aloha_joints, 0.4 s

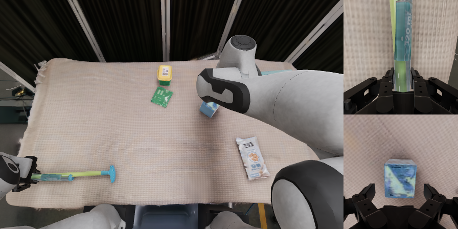R joints 3 12 3 -129 -1 141 -4, 533 -185 127, 0 0 -100, -55 -84 0, 85. L joints 23 6 37 -162 7 163 95, 156 558 29, -12 -1 -99, -99 -6 13, 25. Camera 150 -5 853, 37 1 -93, 6 -100 1
[0.405, 0.109, 0.638, -2.830, 0.118, 2.843, 1.654, 0.30, 0.059, 0.209, 0.058, -2.260, -0.024, 2.464, -0.065, 1.00]

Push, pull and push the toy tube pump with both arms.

[0.396, 0.124, 0.641, -2.825, 0.112, 2.854, 1.650, 0.00, 0.061, 0.201, 0.057, -2.269, -0.024, 2.467, -0.064, 1.00]
